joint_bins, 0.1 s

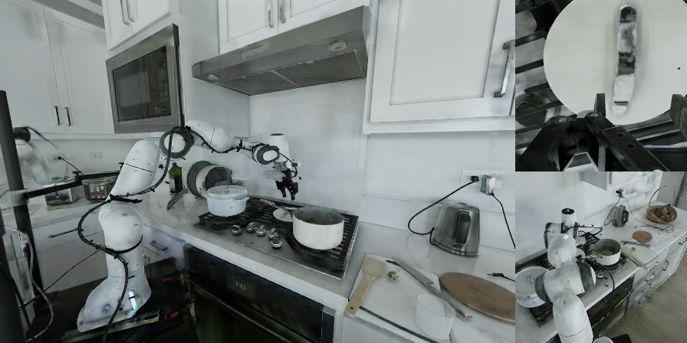R joints 12 25 -23 -86 15 124 -19, 743 -78 152, 25 1 -97, -7 100 0, 57. Camera 61 -819 459, 54 83 -16, 84 -55 -1

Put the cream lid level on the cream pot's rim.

128 132 129 127 130 132 127 147
